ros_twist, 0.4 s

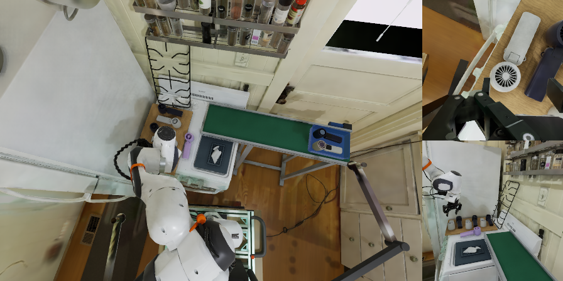R 329 303 172, -11 34 -93, 95 31 0, 69. Camera 132 -7 1152, 31 3 -95, 6 -100 -1

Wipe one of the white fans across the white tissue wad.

twist: {linear: {x: -0.007, y: 0.043, z: -0.042}, angular: {x: 0.12, y: 0.02, z: -0.47}}
gripper: {position: 0.062}
